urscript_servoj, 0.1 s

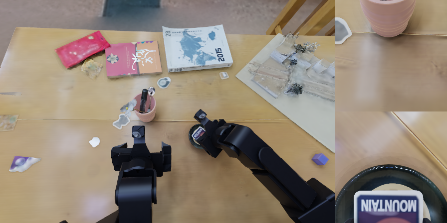R joints -24 17 44 -90 -29 4 72, 423 -41 47, 29 30 -91, 71 -70 -1, 48. L joints 19 -30 -57 118 11 61 -74, 380 152 130, 64 0 -77, 0 -100 0, 99. Camera 303 104 617, 35 -4 -94, -4 -100 3
servoj([-0.4196, 0.2881, 0.7624, -1.5660, -0.5048, 0.0612, 1.2559]) # right
rq_move(133) # right
servoj([0.3371, -0.5154, -0.9998, 2.0512, 0.1969, 1.0654, -1.2902]) # left
rq_move(4) # left

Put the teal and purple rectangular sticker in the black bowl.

servoj([-0.4270, 0.2829, 0.7644, -1.5533, -0.5060, 0.0627, 1.2485]) # right
rq_move(142) # right
rq_move(0) # left
